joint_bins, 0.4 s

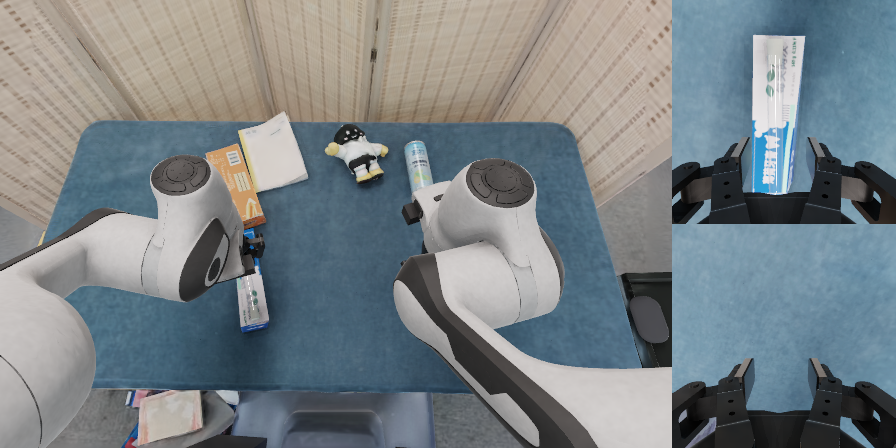R joints 40 -14 -30 -147 -10 134 -50, 424 -171 200, 0 0 -100, 39 -92 0, 44. L joints 5 -6 -12 -147 2 139 107, 429 204 153, -4 4 -100, -34 94 5, 44. Camera 217 -11 868, 40 3 -92, 6 -100 0

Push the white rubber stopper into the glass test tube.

128 128 128 128 128 128 128 131 128 129 128 128 128 129 128 131
